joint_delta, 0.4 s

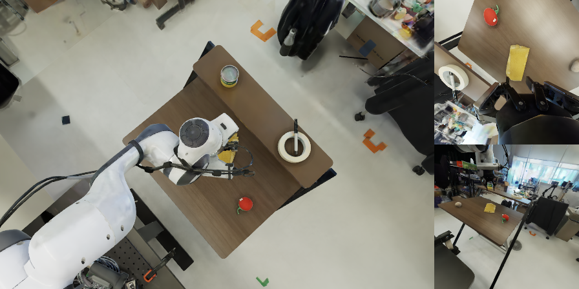R joints 8 46 -3 -86 -5 143 -35, 760 62 179, 20 -7 -98, -68 71 -19, 51. Camera 642 -61 1160, 11 14 -98, 77 -64 0

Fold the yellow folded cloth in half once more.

R499505500506500498499499
